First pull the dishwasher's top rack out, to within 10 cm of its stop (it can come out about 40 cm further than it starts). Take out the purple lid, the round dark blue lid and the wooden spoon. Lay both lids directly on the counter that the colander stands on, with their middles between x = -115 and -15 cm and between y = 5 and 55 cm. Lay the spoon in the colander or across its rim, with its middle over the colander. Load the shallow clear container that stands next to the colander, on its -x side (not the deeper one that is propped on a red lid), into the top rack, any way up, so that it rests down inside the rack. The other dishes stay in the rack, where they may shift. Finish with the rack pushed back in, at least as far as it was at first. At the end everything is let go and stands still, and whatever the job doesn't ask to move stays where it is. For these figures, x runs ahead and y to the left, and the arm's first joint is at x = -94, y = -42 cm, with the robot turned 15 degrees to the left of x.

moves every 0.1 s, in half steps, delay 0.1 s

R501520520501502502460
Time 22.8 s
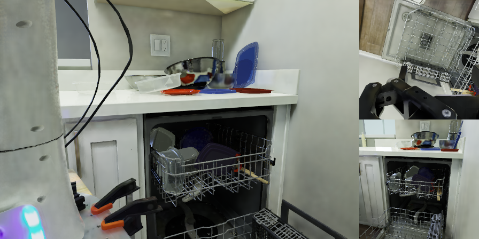C512 R539467349502600505435498576087e427396299

R504538538504504503460
R505558560504506504464
R508572574506508504473
R508574579506508504482
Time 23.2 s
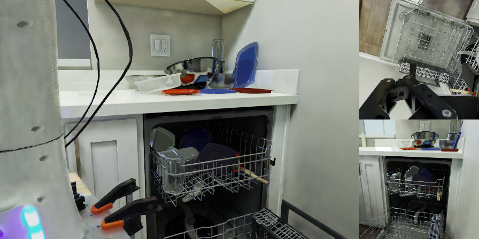C512 R539473354500600506436496577057e430395301

R508576579506508504491
R507574577508510503500
R509572576508510503500
R509572576508510503500
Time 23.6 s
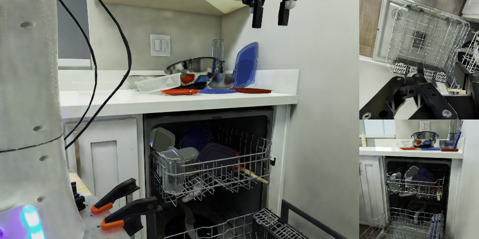C512 R540484365498600508439493579047e437393305

R507572577509510504500
R507572577509510504500
R507572577508510503500
R509572576506510504500
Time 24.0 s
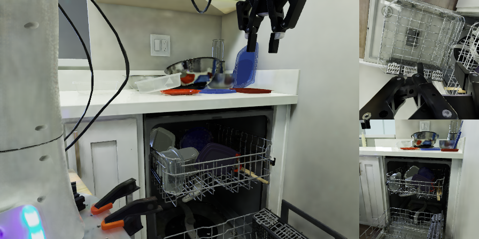C512 R541494375497599511442489580047e444392311

R509572576506510504500
R510572578506510504500
R511572580508510503500
R513570579509510504500
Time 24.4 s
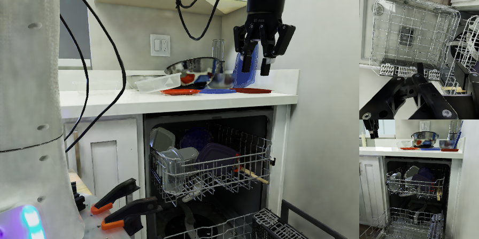C512 R541504384495599513444486582047e451391317

R514568580507510505500
R515568580506510504500
R518568580506510504500
R517570583506510504500
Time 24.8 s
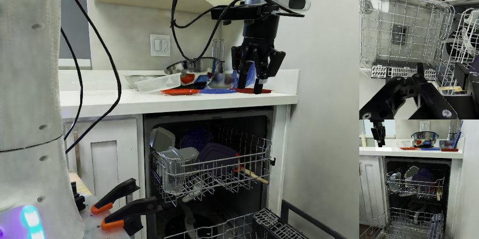C512 R542516395493598517448482584047e461393326

R517570583506510504500
R519570582506510504500
R517570583506510504500
R519572582508510503500
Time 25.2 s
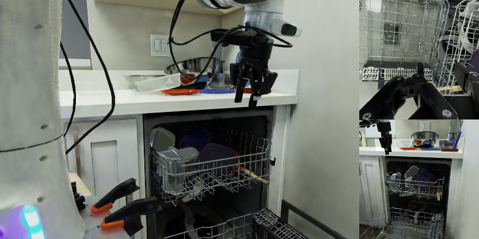C512 R543526406491598519451479585047e469396335

R519572582508510503500
R518572580508510503500
R518572580508508503500
R518572580508508503500
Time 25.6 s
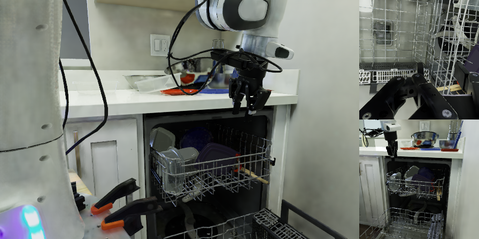C512 R543537416490597522456476586047e477402344

R519572582508508503500
R519572582508508503500
R519572582508506503500
R518570580508506503500
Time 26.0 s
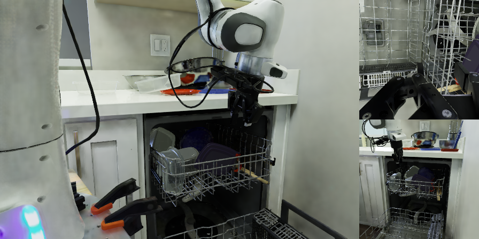C512 R544547426489596525460472587047e484409353

R517562574508506503500
R516554563507506501500
R516544555507506501500
R513532545504506500500
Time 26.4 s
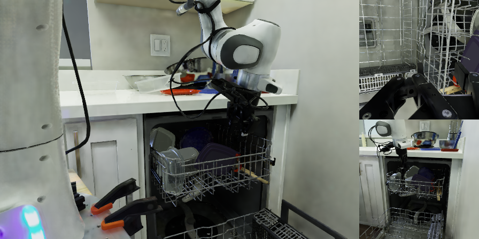C512 R545556435487595527462470587047e489416359

R513524538504504500500
R512518532504504500500
R511514530504506500500
R509514527504506500500
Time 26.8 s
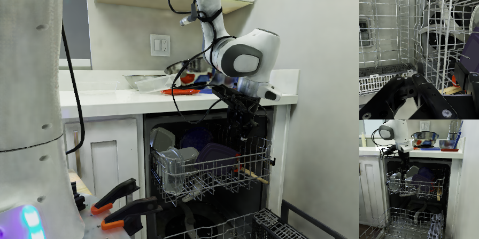C512 R546560438487595528463469587047e491419362

R506514526504506500500
R506514526504506498500
R506512521504504498500
R504506518
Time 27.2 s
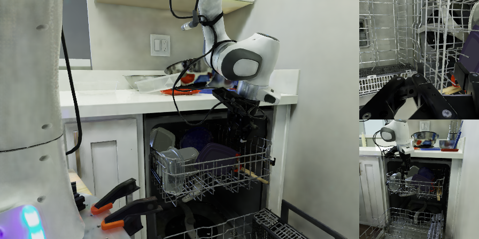C512 R546562441486595529463468587047e493422363

R505502515
R506498513
R505498511
R504498509
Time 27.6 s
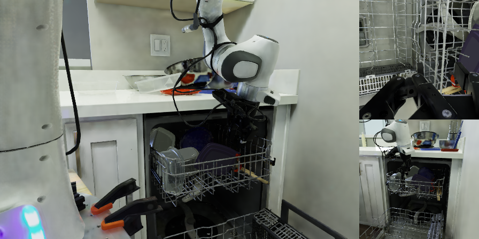C512 R547562441487595530464467587047e493423364

R502498508
R500500504
hold
hold
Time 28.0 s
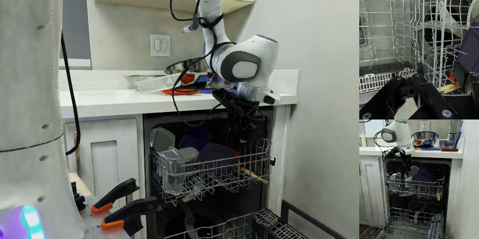C512 R547562442487594531465467587047e493423364

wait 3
R495522512
R489544523
R485568537
R483586547
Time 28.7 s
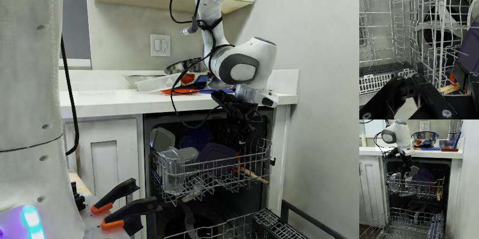C512 R546566444487594531465467588047e494426366

R488578542
R491572540
R496562538
R499552534
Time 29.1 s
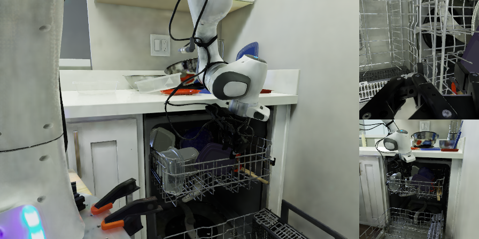C512 R542578450487595530465467588047e496434371

R499542530
R501532524
R501526520
R500520518
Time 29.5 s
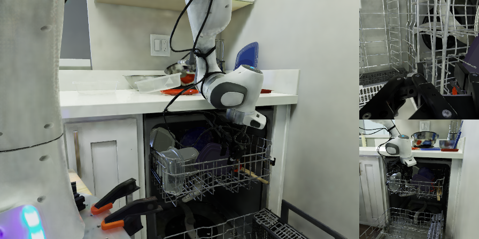C512 R542583453487594530465467588047e497439374

R499518516
R498518514
R497518513
R499518512
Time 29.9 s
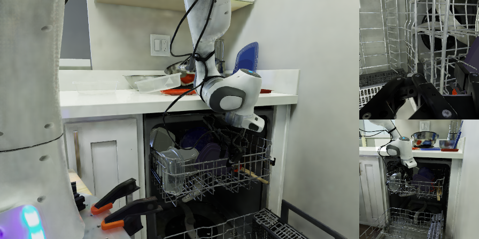C512 R541586455487594530465467588047e497442375

R500514509
R502510508
R503504505
R502502504
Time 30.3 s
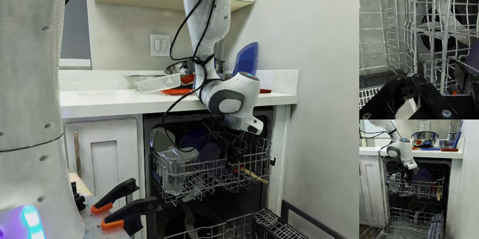C512 R541588456487594531465467588047e497444376

hold
hold
hold
R500500500500500500460
R500500500500500500460
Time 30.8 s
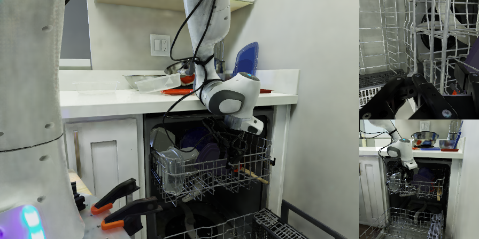C512 R541588456488594531465467588044e497444376

R500500500500500500460
R500500500500500500465
R500500500500500500474
R500500500500500500483
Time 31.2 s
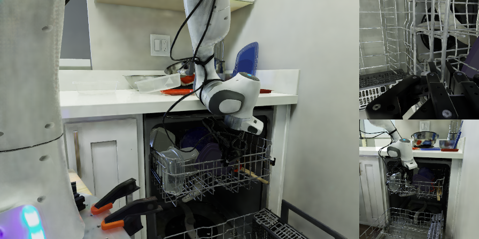C512 R541588456488594531465467588012e497444376

R500500500500500500492
R502500499500500500495
R502500499500500500495
R500500500500500500495
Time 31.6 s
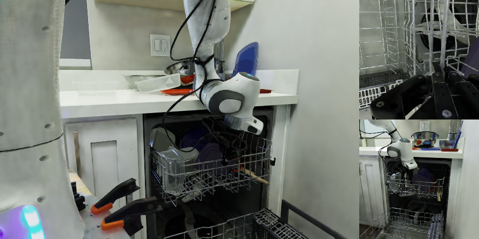C512 R541588456488594531465467588005e497444376

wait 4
R509500478
R518500455
R529500428
R539500400
R545500385
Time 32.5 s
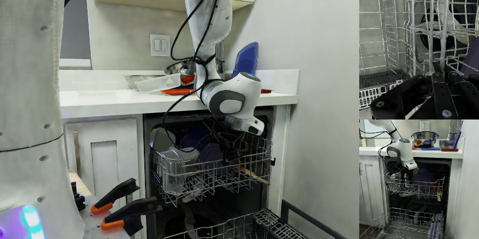C512 R542588454487594532465466587005e499443374

R551500374
R552500371
R552500371
R541500399
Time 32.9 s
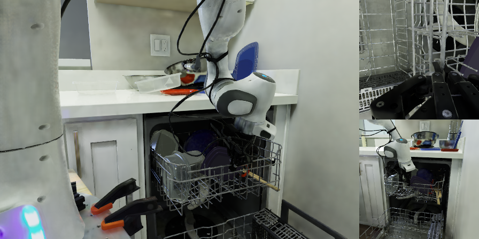C512 R548588440486594532466465587005e504440368

R541500399
R541500399
R545500390
R538500407
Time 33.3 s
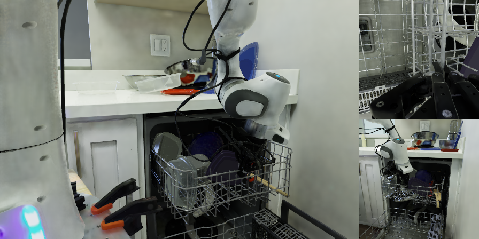C512 R552588429485594531466465587005e507438362

R540500402
R542500396
R545500390
R537500408
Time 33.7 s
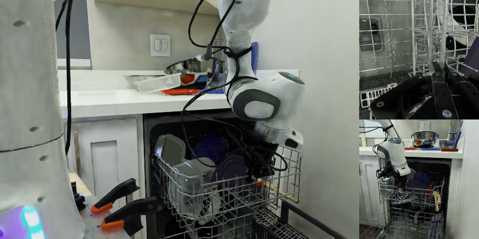C512 R556588418486594531466466587005e510436357

R539500404
R541500399
R545500393
R536500411
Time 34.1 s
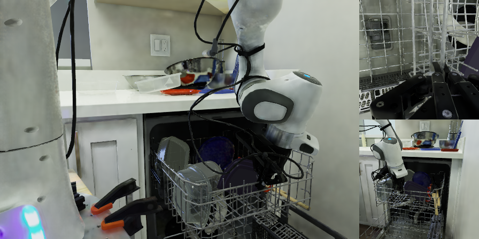C512 R560588409486594531466466588005e512435352

R538500407
R540500402
R543500394
R536500411
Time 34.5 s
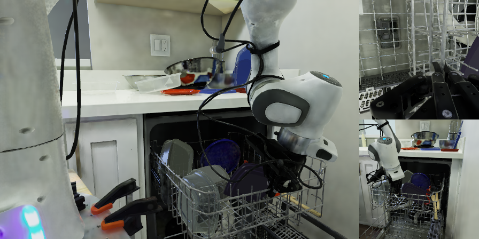C512 R564588397487594532466466588005e514434346

R539500404
R542500401
R542500396
R537500412
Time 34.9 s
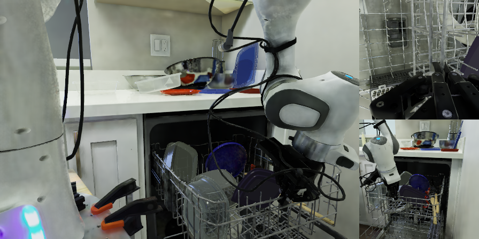C512 R568588388487594532466465587005e515433342

R536500415
R533500423
R529500429
R528500435
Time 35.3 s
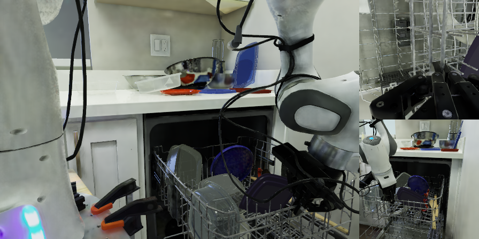C512 R572588378487594532466465588005e517433337

R525500443
R521500449
R519500453
R518500455
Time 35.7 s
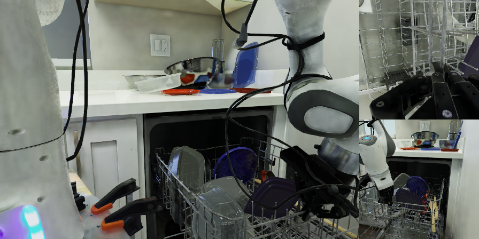C512 R574588373488594532467466588005e517433335

R519500457
R519500457
R519500457
R517500462497496499539
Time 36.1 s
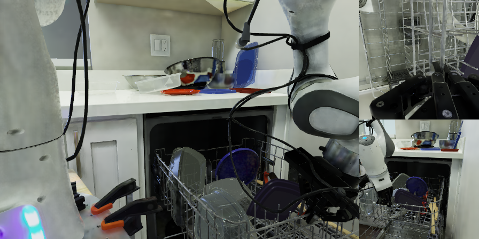C512 R575588370488594532467466588005e518433334

R515500468497496499539
R512500474497496499537
R506500481498494501528
R501500488500494500519
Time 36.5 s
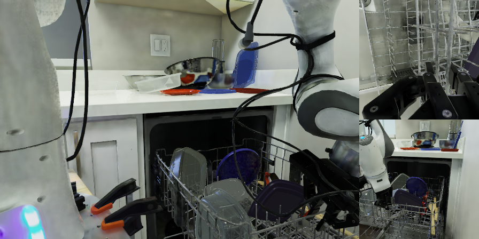C512 R577588368489594531467467588029e518433333

R498500492501494502510
R496498496
R496498500
R496498502
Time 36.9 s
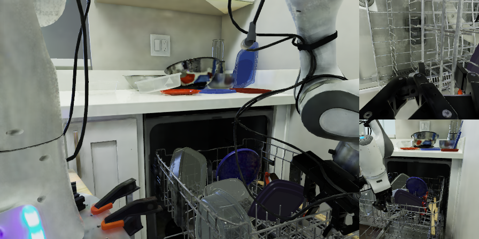C512 R577588366488594530465467588044e518433333

hold
hold
hold
hold
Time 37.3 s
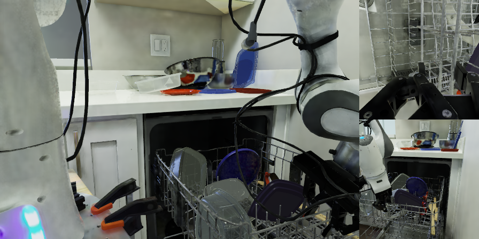C512 R577588366487594531465467587044e518432332

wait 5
R503474492
R506448486
R507410483499502498508
R507376483498502496508
R491386513496502493506
R472408543495504489500
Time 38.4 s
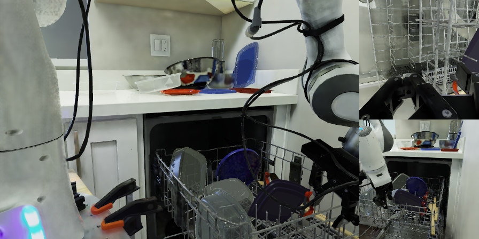C512 R581577366490594532463466587052e514427332

R458438564494504487500
R453464580493504486500
R455478585491506482500
R460482581493508481500
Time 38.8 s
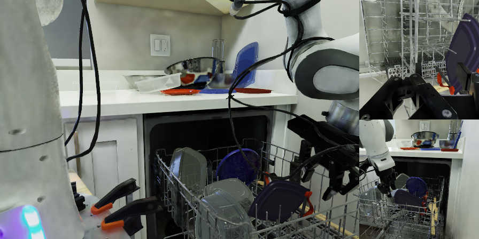C512 R577570377494595530460470587052e508421336

R466482575494510483500
R471480564495510485500
R477478552496510487500
R482480540498510487500
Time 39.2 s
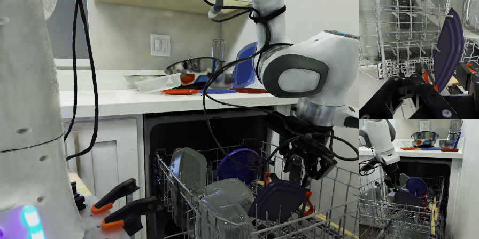C512 R573569390501596528458475587052e506420341

R484480530499510489500
R486482521497510490500
R487484515498508492500
R487484513498508492500
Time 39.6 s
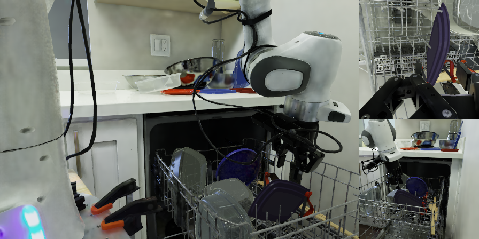C512 R572568395505596528458477587052e504420344

R488484513498508492500
R487484511499510494500
R487484513499510494500
R487484509497508495500
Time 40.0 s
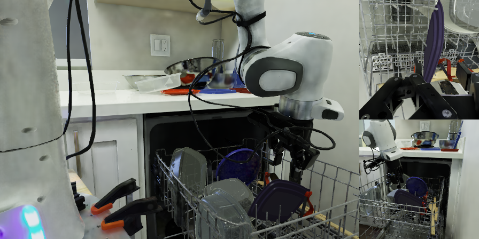C512 R571568398507596528457478588052e503420346

R488486504497508495500
R490486498497508495500
R494486492498508496500
R495486489498508496500
